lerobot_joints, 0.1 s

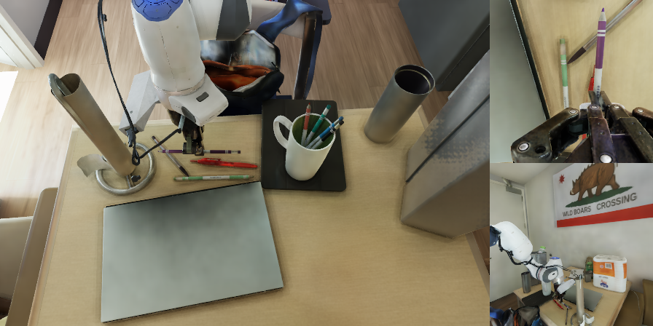R joints -25 42 16 -104 -18 150 -85, 664 -102 62, 10 2 -99, -99 9 -10, 7. Camera 1013 -17 667, -45 2 -89, 6 100 -1
{"j1.pos": -25.3, "j2.pos": 41.9, "j3.pos": 16.3, "j4.pos": -104.0, "j5.pos": -17.8, "j6.pos": 150.2, "j7.pos": -85.2, "grip.pos": 8}

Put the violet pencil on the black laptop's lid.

{"j1.pos": -22.3, "j2.pos": 48.5, "j3.pos": 15.8, "j4.pos": -93.0, "j5.pos": -19.0, "j6.pos": 148.3, "j7.pos": -87.3, "grip.pos": 0}
